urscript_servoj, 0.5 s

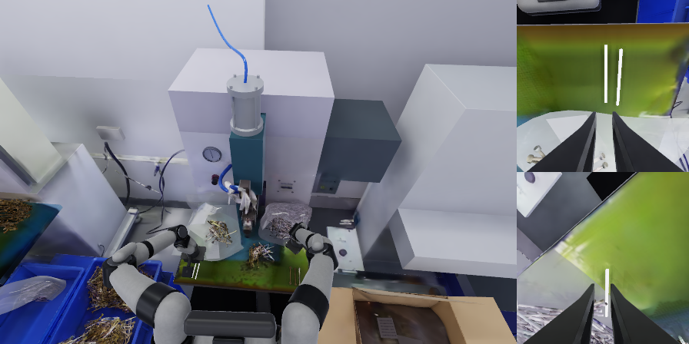R joints -64 19 -99 -48 -118 -35 15, 483 -230 22, 17 -6 -98, -73 66 -17, 16. L joints -60 51 -79 -83 -67 -49 -30, 380 250 62, 0 0 -100, 6 100 0, 16. Camera -122 -59 1201, 69 2 -72, 3 -100 0
servoj([-1.1162, 0.3290, -1.7232, -0.8309, -2.0531, -0.6162, 0.2589]) # right
rq_move(210) # right
servoj([-1.0425, 0.8914, -1.3865, -1.4568, -1.1683, -0.8586, -0.5294]) # left
rq_move(211) # left

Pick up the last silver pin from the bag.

servoj([-1.1046, 0.2828, -1.7806, -0.7601, -2.0135, -0.5724, 0.2737]) # right
rq_move(208) # right
rq_move(208) # left
